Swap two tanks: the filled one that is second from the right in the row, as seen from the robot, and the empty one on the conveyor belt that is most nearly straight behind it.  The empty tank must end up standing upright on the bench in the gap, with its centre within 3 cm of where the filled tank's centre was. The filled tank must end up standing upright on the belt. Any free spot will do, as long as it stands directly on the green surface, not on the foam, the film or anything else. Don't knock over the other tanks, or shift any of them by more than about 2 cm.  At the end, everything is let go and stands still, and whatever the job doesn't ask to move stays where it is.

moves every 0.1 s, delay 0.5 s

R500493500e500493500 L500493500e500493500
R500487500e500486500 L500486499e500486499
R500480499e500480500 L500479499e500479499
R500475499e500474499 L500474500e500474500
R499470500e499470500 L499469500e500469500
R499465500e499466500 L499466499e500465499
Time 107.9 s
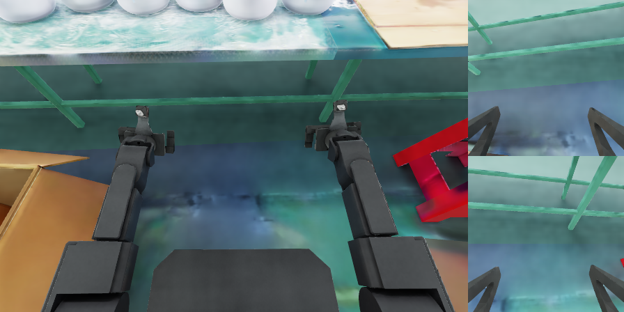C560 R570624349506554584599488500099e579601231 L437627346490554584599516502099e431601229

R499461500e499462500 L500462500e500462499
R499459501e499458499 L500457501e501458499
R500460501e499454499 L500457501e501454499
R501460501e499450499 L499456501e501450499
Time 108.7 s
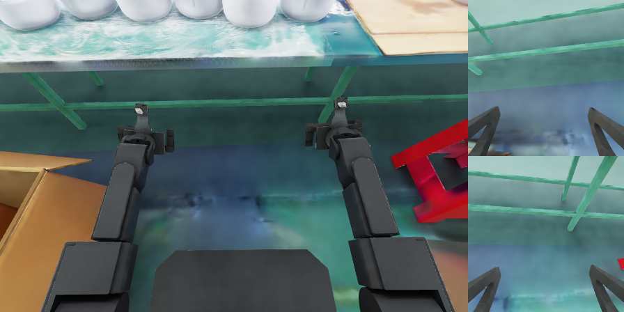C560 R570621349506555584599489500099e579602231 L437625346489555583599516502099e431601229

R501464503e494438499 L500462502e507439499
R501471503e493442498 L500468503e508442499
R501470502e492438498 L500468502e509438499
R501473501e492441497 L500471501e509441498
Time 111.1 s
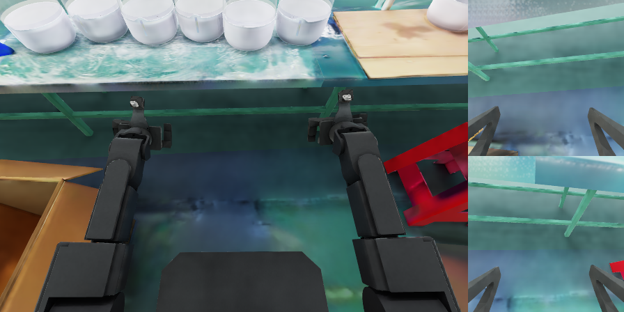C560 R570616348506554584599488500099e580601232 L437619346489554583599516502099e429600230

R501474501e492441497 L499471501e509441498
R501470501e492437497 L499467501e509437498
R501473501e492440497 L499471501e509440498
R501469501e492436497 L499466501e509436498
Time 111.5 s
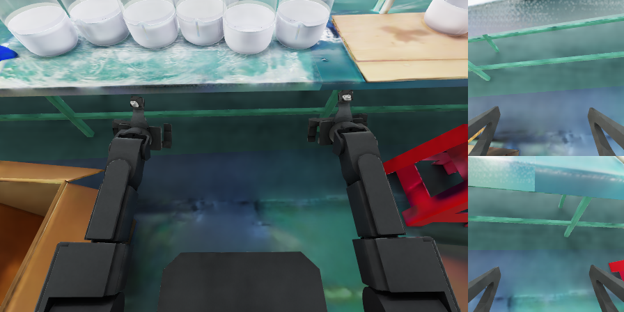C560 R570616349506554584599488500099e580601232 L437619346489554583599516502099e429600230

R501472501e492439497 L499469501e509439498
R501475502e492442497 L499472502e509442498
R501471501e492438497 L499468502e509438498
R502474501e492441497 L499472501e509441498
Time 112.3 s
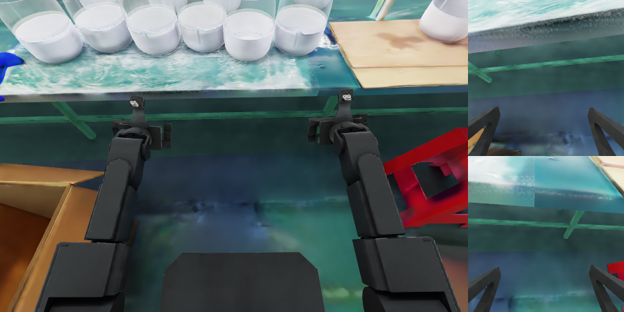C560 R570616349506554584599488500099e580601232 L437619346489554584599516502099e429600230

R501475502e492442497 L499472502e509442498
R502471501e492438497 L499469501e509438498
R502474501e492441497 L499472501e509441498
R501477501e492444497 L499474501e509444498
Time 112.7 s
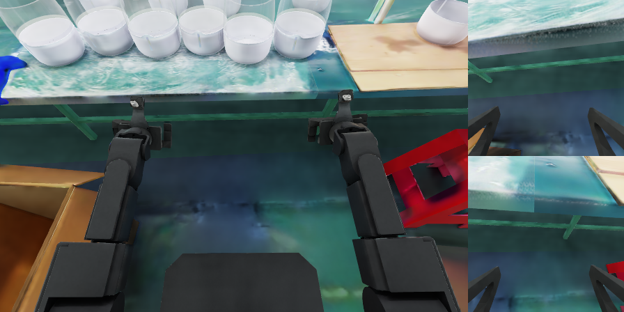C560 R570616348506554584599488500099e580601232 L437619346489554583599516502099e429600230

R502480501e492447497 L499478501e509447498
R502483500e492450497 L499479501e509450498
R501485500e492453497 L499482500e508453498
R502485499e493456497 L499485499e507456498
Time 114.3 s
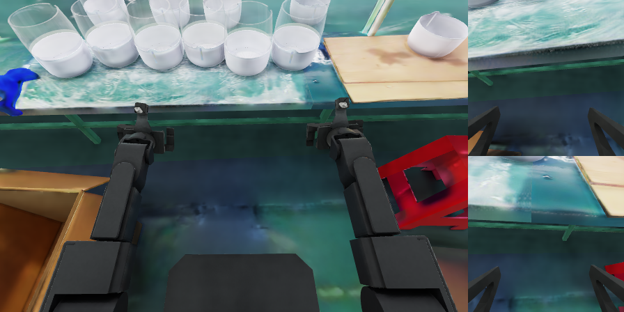C560 R571623349506554584599489500099e579601232 L437625346490553584599516502099e431601230

R499494500 L500495500
R499496501 L500497500
hold
hold
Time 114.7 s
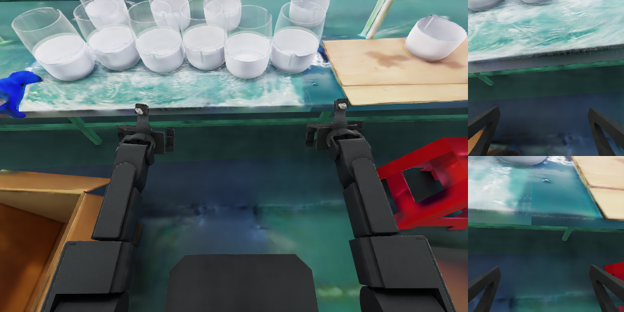C560 R571623349506554584599489500099e579602232 L437625346490553584599516502099e431601230

hold
hold
R492489488495495498460 L497485496502501500500
R484480475490489497460 L495473491504501500500
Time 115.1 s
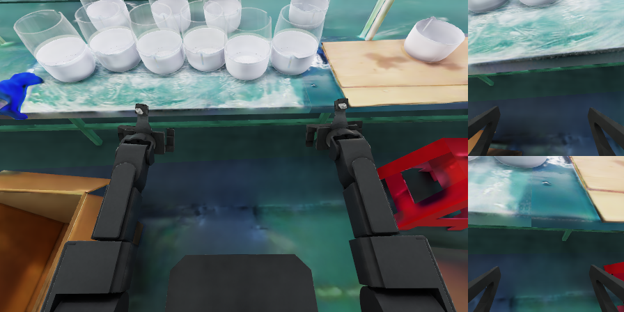C560 R571623349506554584599489500099e579601231 L437625346490553584599516502099e431601229

R479468470491486496465 L492462488506501501500
R486466470491487496485 L490457490507500500500
R483466471491487496500 L491455491507501500500
R481467471491487496500 L492456490507501500500
R480468470491486497500 L491457489507501500500
R482468470490486496500 L492459489507501500500
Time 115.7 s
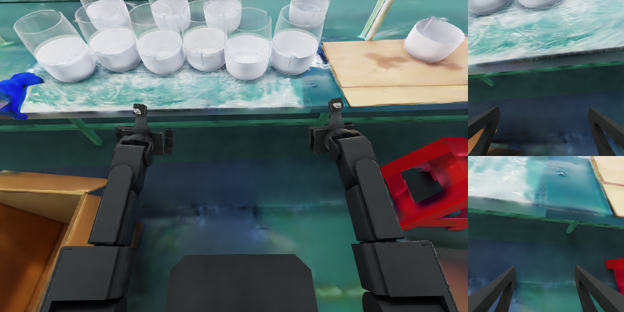C560 R565620341499566575598487513052e581601230 L437621343490552585599516501099e430601227

R483468471490487496500 L492458489507501501500
R481467474492487496500 L492459488506501500500
R481465475492486496500e579448547 L493458488507501500500
R482467473491486496500e609410574 L492458488507501501500
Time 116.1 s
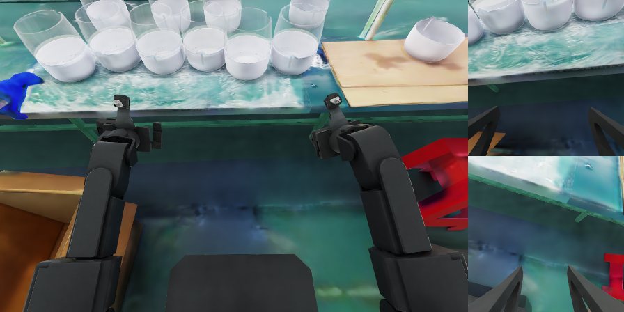C560 R557610328490579561594487532050e587599229 L433606339491546588599516502099e426600222

R495471468491482488500 L493458488506501500500
R486472464489482491500 L493458488506501501500
R477473464488482495500e520417570 L494457488507502501500
R481471467490483495500 L494458488507502500500
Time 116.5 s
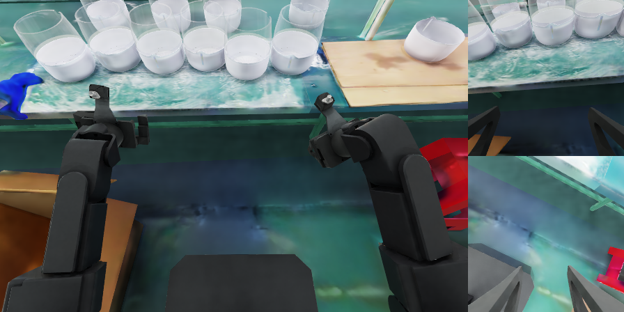C560 R546601315480588543588496548050e598590238 L430593335491540591599516503099e423598219

R487472469490486494500 L492459487506501501500
R483474466488486496500e487442546 L494459487506501501500
R482473468489485495500e481446543 L494458488507501501500
R480471470490484496500 L494457488507501501500
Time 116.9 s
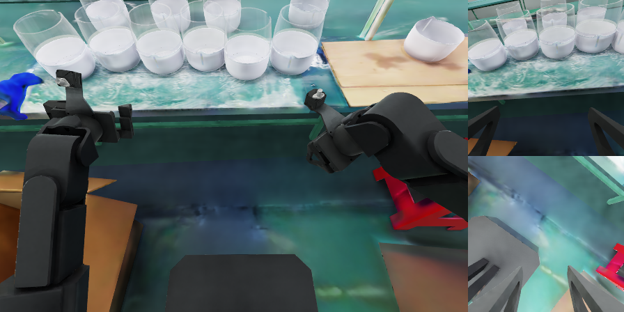C560 R541591302482596522575499566050e622558264 L428580331493535594599515502099e419597217

R477473467489484497500 L494457488507502501500
R480474468489486497500 L494454489508502501500
R487483482495490499500 L496468493506501501500
R495493495500496500500 L500481497504500501500
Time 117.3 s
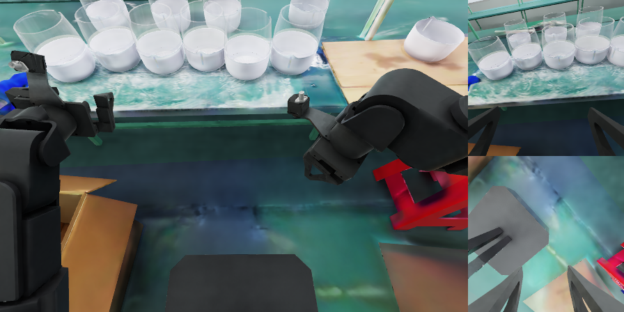C560 R537581290487599503564506577050e618536284 L425567326493529595599515502099e414594217

Re500494501 L502493500
L502493500
R501499498 L502492500
R501499498 L502493500
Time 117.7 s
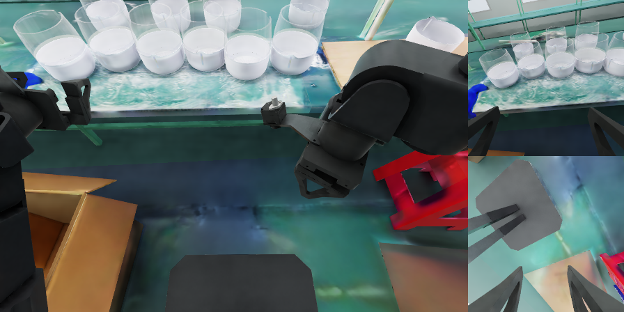C560 R529572279492599486549516586050e610524294 L422555322494524597599516502099e410592217

L502494500
L501496500
L501497500
L501498500
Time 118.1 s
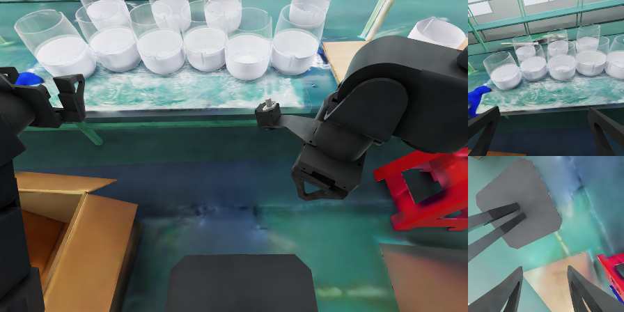C560 R529572279492599486549516586050e608522296 L422555322494524597599516503099e410592217

hold
hold
hold
B505501500
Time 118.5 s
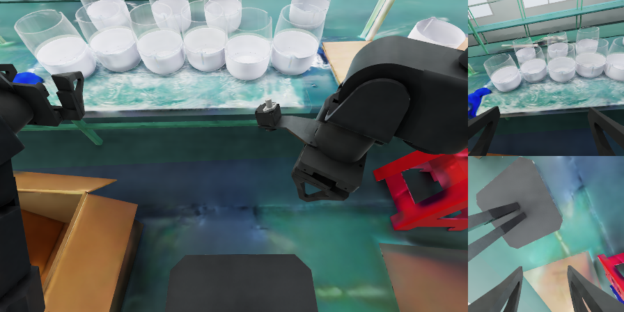C560 R529572279492599486549516586050e608522296 L422553322494522597599516502099e410592218

B510502500
B515502500
B519503500
B520504500
B520505500
B520505500
B520505500
B520505500
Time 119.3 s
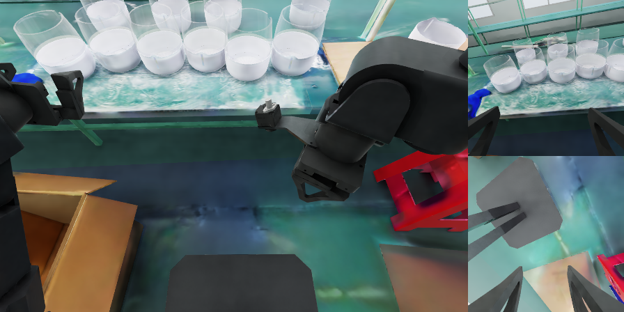C560 R529572279492599486549516586050e608522296 L422553322494522597599516502099e410592218

B520505500
B520505500
B520505500
B520505500
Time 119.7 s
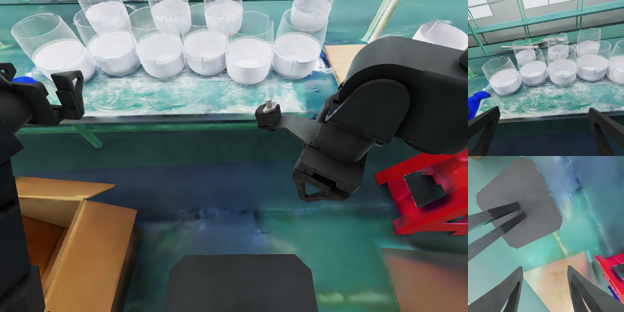C560 R529572279492599486549516586050e608522296 L422553322494522597599516502099e410592218

B520505500
B520505500
B520505500
B520505500
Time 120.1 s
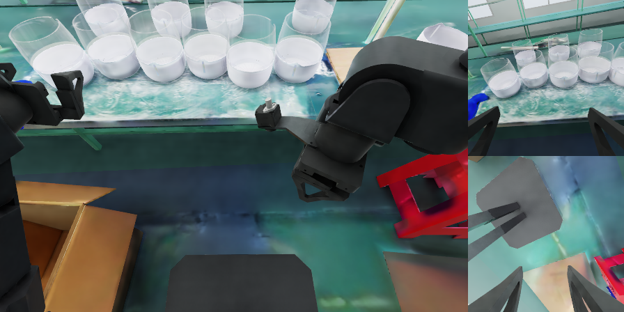C560 R529572279492599486549516586050e608522296 L422553322494522597599516502099e410592218

B520505501
B520505500
B520505500
B520505500
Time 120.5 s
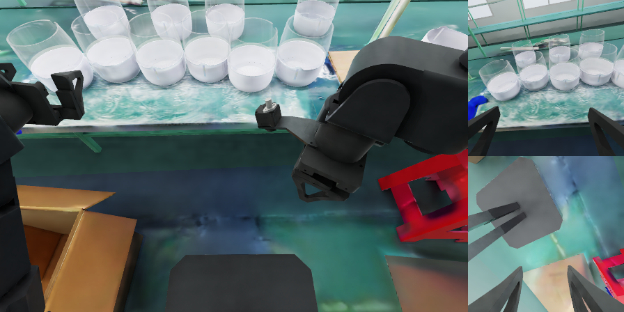C560 R529572279492599486549516586050e608522296 L422553322494522597599516502099e410592218

B520505500
B520505500
B520505500
B520505500
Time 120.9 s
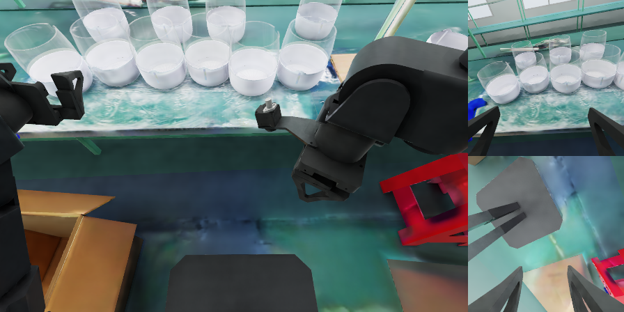C560 R529572279492599486549516586050e608522296 L422553322494522597599516502099e410592218

B521505500
B521505500
B521505500
B520505500
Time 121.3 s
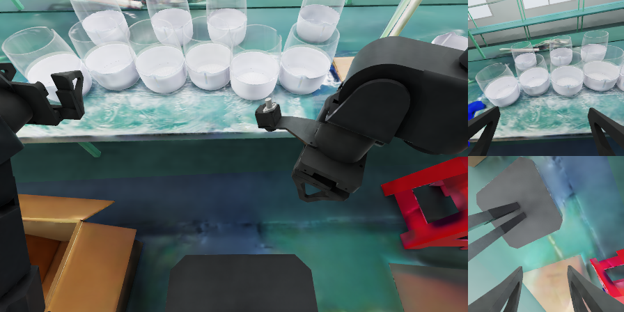C560 R529572279492599486549516586050e608522296 L422553322494522597599516502099e410592218

B520505500
B520505500
B520505500
B520504500
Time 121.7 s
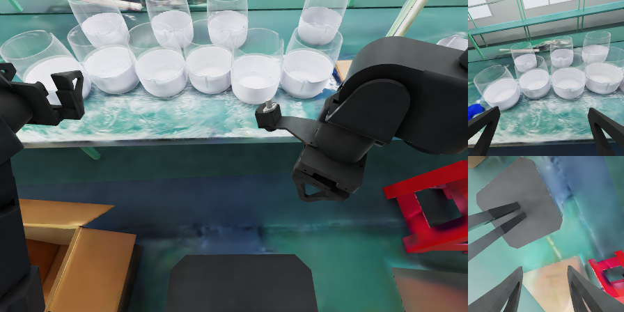C560 R529572279492599486549516586050e608522296 L422553322494522597599516502099e410592218

B520504500
B520505500
B520505500
B520505500
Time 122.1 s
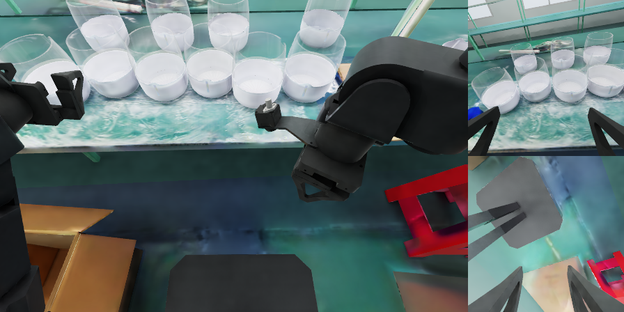C560 R529572279492599486549516586050e608522296 L422553322494522597599516502099e410592218

B520505500
B520505500
B520505500
B520505500
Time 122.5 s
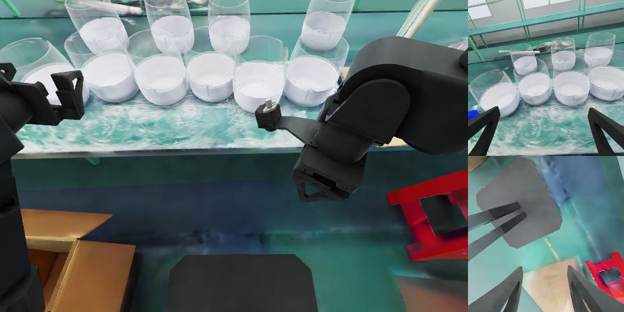C560 R529572279492599486549516586050e608522296 L422553322494522597599516502099e410592218

B520505500
B520505500
B520505500
B520505500
